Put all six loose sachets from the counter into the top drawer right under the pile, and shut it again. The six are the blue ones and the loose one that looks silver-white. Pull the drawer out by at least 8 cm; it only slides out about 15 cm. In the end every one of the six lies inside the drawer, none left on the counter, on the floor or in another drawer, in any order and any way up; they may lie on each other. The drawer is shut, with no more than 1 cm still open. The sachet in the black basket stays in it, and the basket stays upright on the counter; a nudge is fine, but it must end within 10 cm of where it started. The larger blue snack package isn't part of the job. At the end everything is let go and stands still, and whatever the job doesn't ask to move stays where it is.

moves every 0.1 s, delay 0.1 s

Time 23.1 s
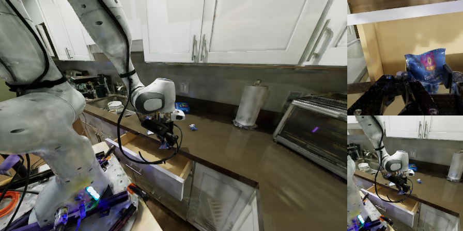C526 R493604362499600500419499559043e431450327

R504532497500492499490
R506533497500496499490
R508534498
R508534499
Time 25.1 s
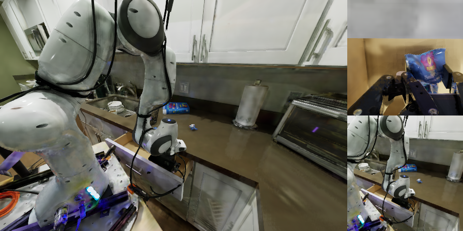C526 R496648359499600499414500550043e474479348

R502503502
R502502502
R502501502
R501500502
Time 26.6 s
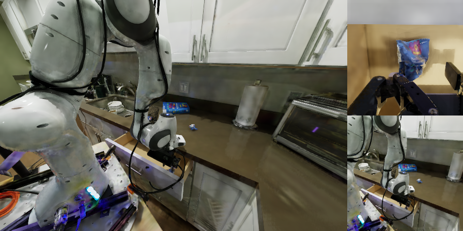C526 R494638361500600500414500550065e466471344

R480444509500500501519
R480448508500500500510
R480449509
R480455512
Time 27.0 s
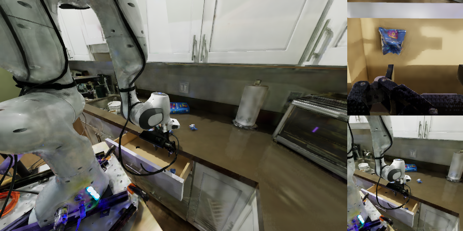C526 R487616366501600501414500551088e443454331

R480460516e431487490
R482469520
R484479521
R487488525
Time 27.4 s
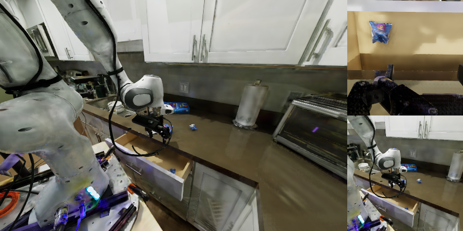C526 R479601373501600500413500550088e418448327

R486490531500501501500
R486495533
R487499533
R488502533
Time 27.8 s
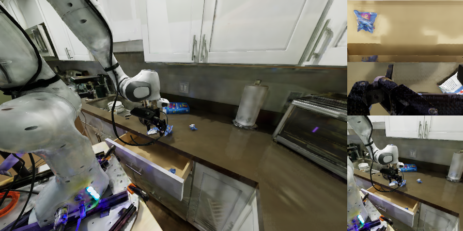C526 R474597386500600501414500551088e416448327

R490501530499501500500
R494501519
R495501515
R496501514
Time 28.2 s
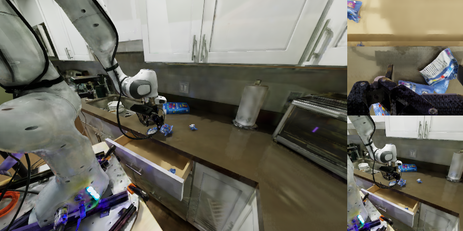C526 R470597396500600500414500552088e420449331

R494500517
R495501513
R498501507
R498501506
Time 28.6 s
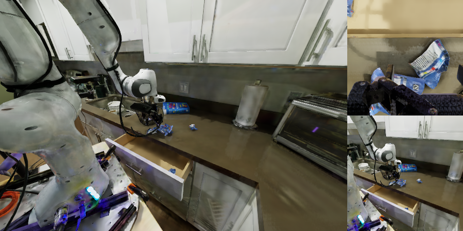C526 R468597402500600500414500552088e422449333

R498500506500501501500
R497501507
R498501507
R498501507
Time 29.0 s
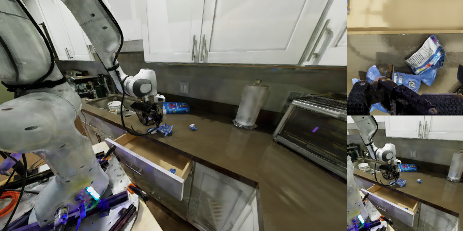C526 R467597405500600500415500552088e424450334

R498500506
R498500504
R499501502
hold
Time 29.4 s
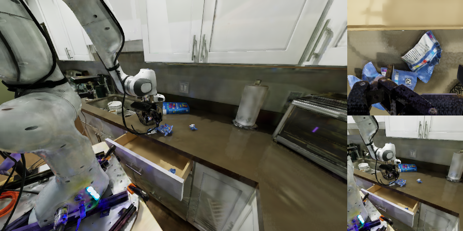C526 R467597407500600500415500552088e425450334

hold
hold
hold
R500511500500500500490
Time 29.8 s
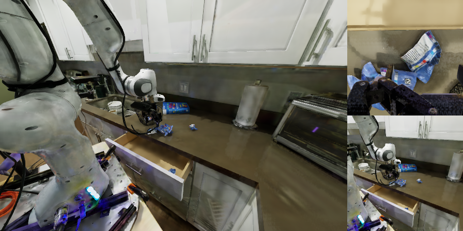C526 R467597407499600500415499552088e426450335

R500520500500501500490
R501519501500501500492
R502514501
R501509501
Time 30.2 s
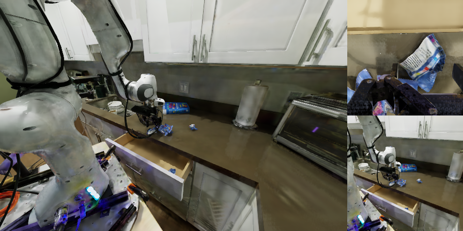C526 R467604407499600500415499553078e433452338

R499512500
R501511500
R502508500
R500507501
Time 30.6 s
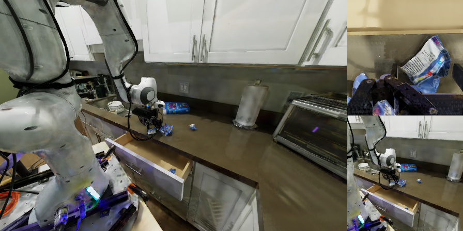C526 R467608407499600500415500553078e438454339

R500507501
R500506501
R501504501
R500503500
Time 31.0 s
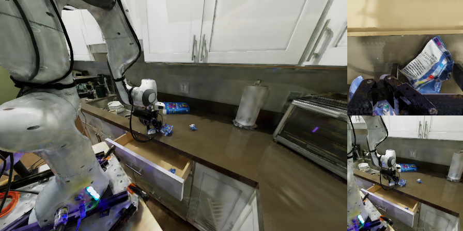C526 R467610407499600500415500553078e441455341

R500502500
hold
hold
hold
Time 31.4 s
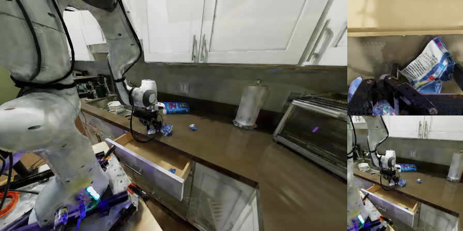C526 R467611407499600500415500553078e441455341

R500500500500501500460
R500500500500501500460
R500500500500500500460
R500501500500500500460
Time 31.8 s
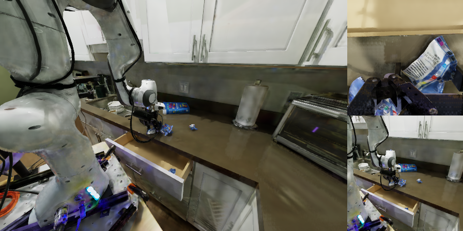C526 R467611407500600500416500554069e441455341

R500501500500500500460
R500501500500500500460
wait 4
R497486498
R493473497
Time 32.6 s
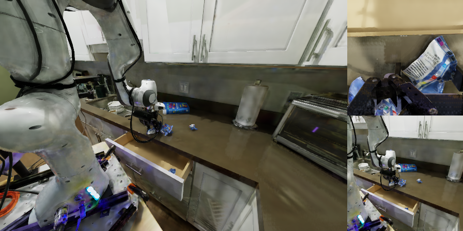C526 R467611407499600500416500554069e439454340

R485468490
R477474486
R472487483500499500490
R472490483
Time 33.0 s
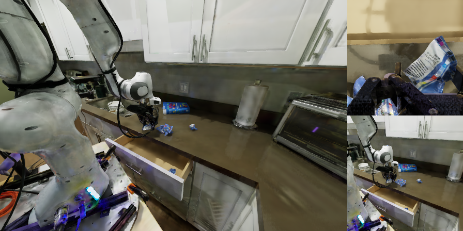C526 R460600404500600500415500553069e423450334

R470497483500499500490
R471501483500498500490
R472509485
R474513488501499500490
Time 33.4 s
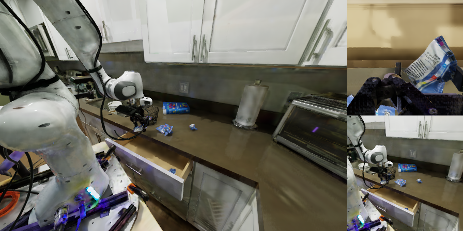C526 R448600397500600499414500552069e411449329

R476519494
R477522499
R480526505
R484527507
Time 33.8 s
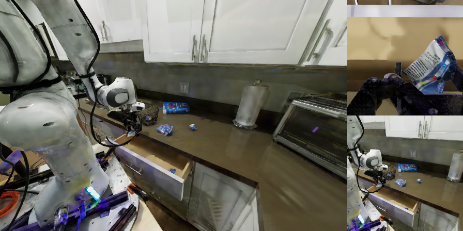C526 R437608395499600500414500551069e415450333

R487529509
R487531510e558521537
R482537511e546527547
R481543510e534532556
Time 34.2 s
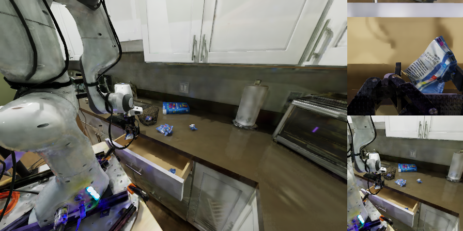C526 R432616398499600500414499551069e432454344

R484544510e521534558
R487541511e506533554
R488533512
R491524512
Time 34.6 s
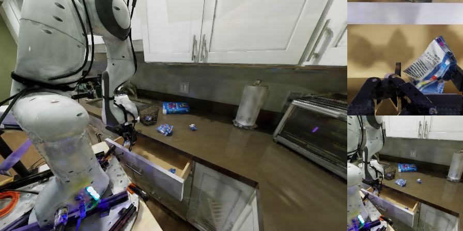C526 R425633402499600499414500551069e439466363

R494515506
R498514505
R500513504
R498516504
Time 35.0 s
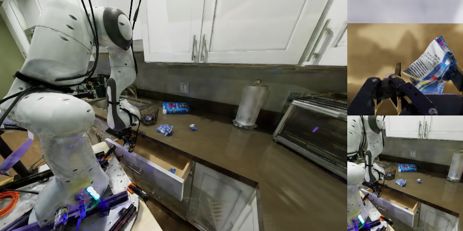C526 R422640404500600499414500551069e436473373

R497513505
R499508504
R501506502
R501507502
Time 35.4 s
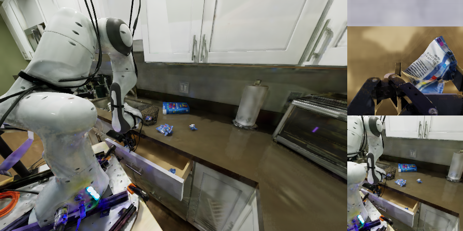C526 R422645404500600499414500551069e434478378

R500507503
R500505503
R500504503
R500503503
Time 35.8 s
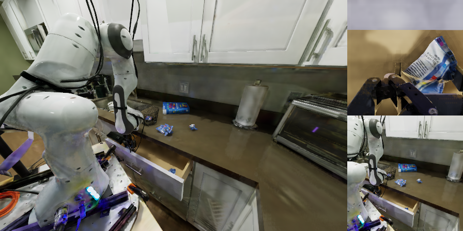C526 R422648404500600499414500551069e433481381

R500502502
R500500502
R500499503
R500498503
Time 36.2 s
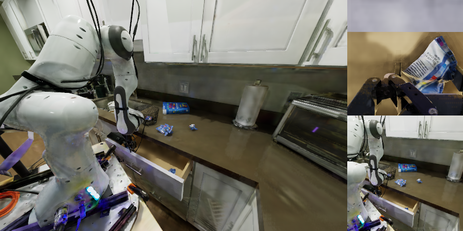C526 R422649404500600499414500551069e433482382

R500498502
R500498502
R500499502
hold
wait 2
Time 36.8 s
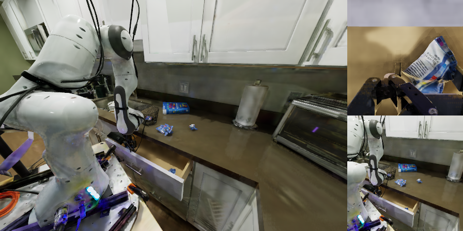C526 R422649405500600500414500551069e433482381

R502489499500499500519
R504479497500499500519
R513461490500500500519
R520452484500500500512
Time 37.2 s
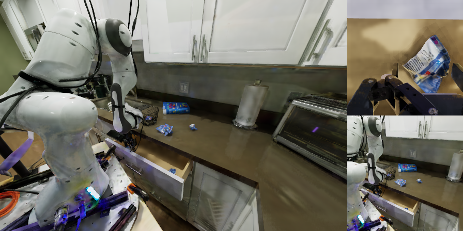C526 R423643405500600500414499550080e434476375

R524446482
R522447482
R520448483
R521448483
